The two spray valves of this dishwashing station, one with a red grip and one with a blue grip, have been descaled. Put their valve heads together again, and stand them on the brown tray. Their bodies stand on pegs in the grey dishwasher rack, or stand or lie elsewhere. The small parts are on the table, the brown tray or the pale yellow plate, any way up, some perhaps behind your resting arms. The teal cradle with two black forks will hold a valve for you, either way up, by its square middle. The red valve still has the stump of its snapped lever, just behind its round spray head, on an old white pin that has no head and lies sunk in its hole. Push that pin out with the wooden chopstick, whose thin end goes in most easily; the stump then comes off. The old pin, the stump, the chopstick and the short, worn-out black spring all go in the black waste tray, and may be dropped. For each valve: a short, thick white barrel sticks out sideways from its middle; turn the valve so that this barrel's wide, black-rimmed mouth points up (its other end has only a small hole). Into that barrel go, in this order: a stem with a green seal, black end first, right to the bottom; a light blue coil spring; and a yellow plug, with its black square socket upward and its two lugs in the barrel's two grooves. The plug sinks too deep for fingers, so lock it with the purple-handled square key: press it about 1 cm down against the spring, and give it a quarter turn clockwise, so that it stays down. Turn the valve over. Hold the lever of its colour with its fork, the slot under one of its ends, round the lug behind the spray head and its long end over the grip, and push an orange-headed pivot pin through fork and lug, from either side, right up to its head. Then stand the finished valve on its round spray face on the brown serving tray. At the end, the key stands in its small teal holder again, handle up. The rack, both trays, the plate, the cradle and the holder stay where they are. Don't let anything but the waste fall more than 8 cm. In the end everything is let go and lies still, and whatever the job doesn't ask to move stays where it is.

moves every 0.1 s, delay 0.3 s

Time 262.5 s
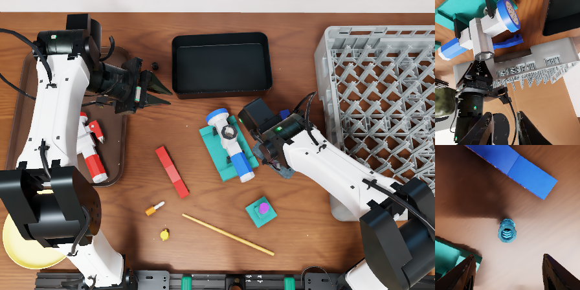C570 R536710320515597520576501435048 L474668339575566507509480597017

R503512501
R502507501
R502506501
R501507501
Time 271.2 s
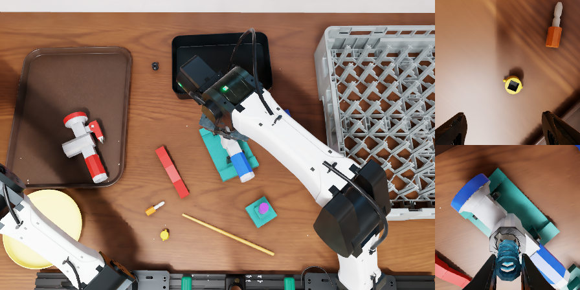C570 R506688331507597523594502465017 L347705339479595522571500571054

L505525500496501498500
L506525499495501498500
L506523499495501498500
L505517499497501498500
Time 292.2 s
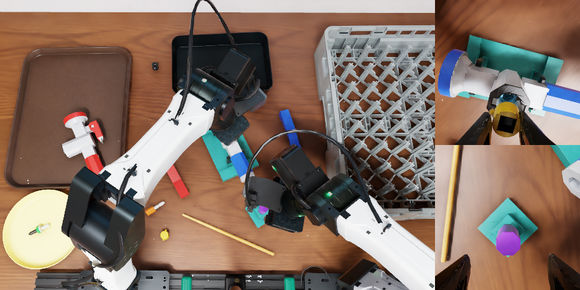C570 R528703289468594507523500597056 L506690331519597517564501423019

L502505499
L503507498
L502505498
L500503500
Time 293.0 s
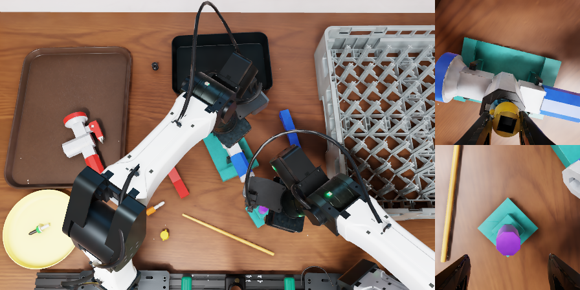C570 R528703289468594507523500597056 L507692331519597517563501422019

L494504504
L495503502
L495502502
L495501503
L496500503
L496499503
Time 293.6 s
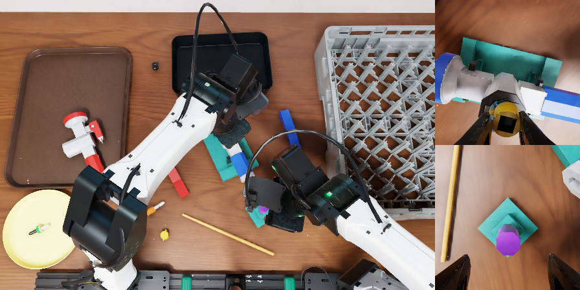C570 R528703289468594507523500597056 L507693330519597516563501422019

L496499503
L497500502
hold
hold
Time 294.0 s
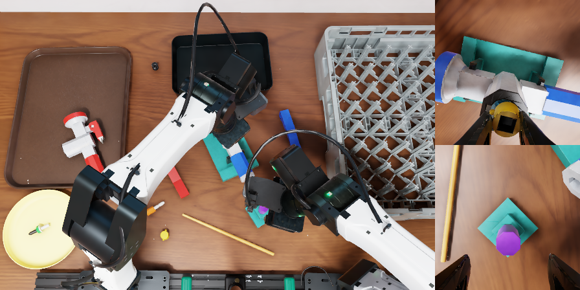C570 R528703289468594507523500597056 L507693331519597516563501422019

hold
L500497500501499499500
L500493500
L500490500503499498500
L500490500503499498500
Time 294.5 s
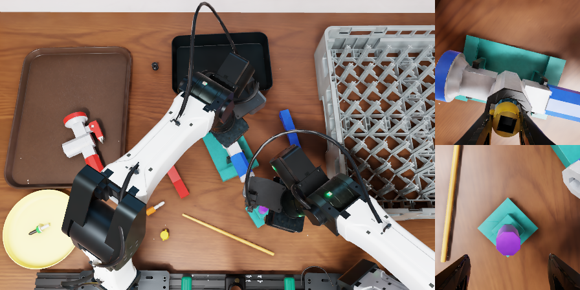C570 R528703289468594507523500597056 L506693331519597516563501423019

L500490500503499497500
L501489499503500496500
L501491499503500497500
L501493499503500497500
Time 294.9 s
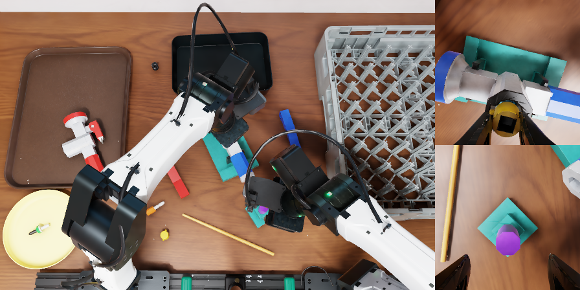C570 R528703289468594507523500597056 L506693331519597517563501423019

L500495499503500498500
L500496499502500498500
L500498499501500499500
hold
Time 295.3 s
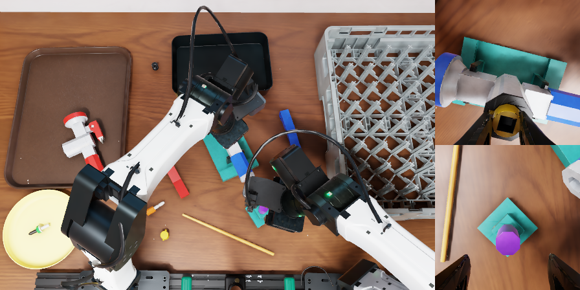C570 R528703289468594507523500597056 L506695331521596517563500423019

L500498499
L500498499
L500498499
L500498499
L500498499
L500498499
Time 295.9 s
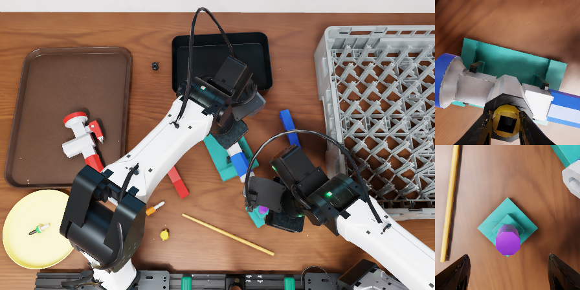C570 R528703289468594507523500597056 L506695331521596518563500423019

L500498499
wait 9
R508492503503505502500 L500499500500500500514
R517485507505511503500 L500499500500500500509
R528479511507517503500
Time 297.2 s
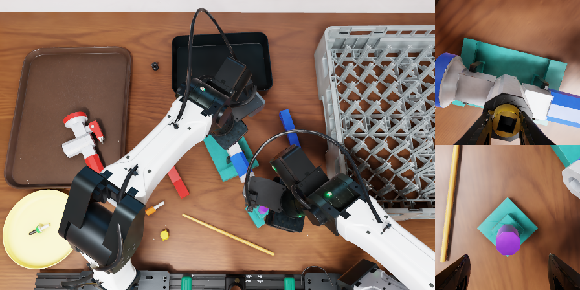C570 R528703289468594507523500597056 L506695331521596518563500423019

R535478511507521503500
R527487507504517502500
R525484508504517502500 L501493502
R526481510504518502500 L503485504501500499500
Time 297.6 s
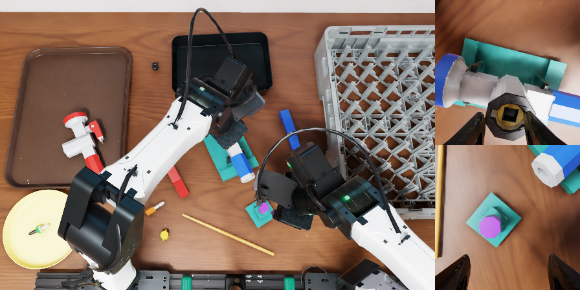C570 R533698292466593517534495594056 L506694331522596518563500423028

R524479511506517503500 L505482508503500498500
R527477513506519503500 L505469509504500498500
R533478514506522503500 L502458505504500498500
R525481511505517502500 L503463507505500497500
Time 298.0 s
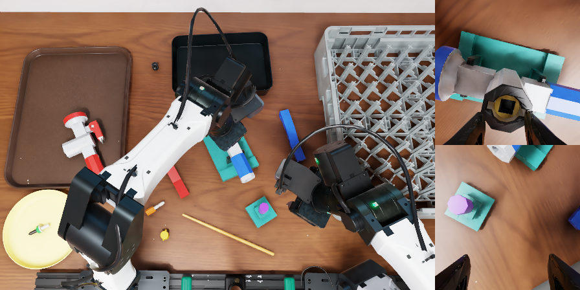C570 R543693296469591528552491585056 L506693330521596516563500423028

R522482509504515502500 L508477495505501498500
R521483509504514502500 L512492479502502499500
R525482510504517502500 L513501467500503501500
R517484507504512502500 L510505473
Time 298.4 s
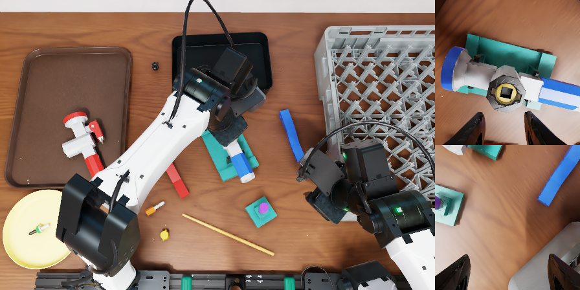C570 R551690298474590536566490574056 L505686330521596517563500423028

R518481508505513502500 L510508475501500501528
R522478510506515502500 L511510473501500501528
R525475512507517503500 L513511467501500501513
R517479508506512502500 L515510467501500500500
